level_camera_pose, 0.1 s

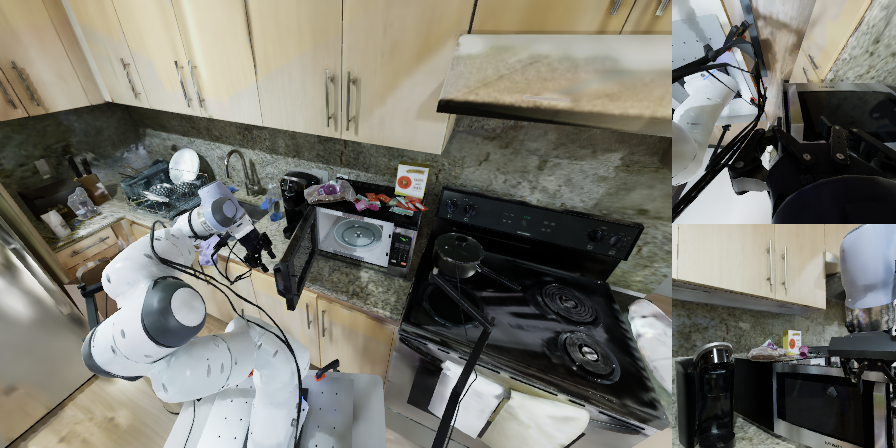R -241 707 755, 45 89 -8, 20 -1 98, 66. Camera 956, 0 57 82, 100 0 0
R440677439545589492520499598066

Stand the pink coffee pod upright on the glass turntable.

R440655443541591494516499599066
